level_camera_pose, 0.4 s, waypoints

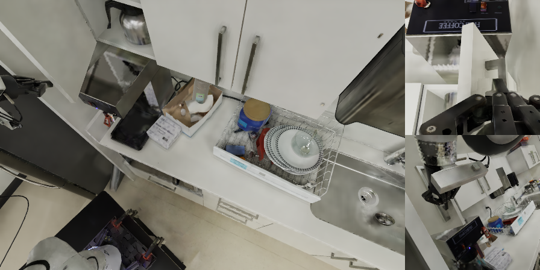R -554 614 512, 38 66 65, -87 0 50, 0. Camera 1185, -1 89 45, 100 1 0
R361653378538566565413500550000

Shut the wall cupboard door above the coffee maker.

R374653378538566566413499550000
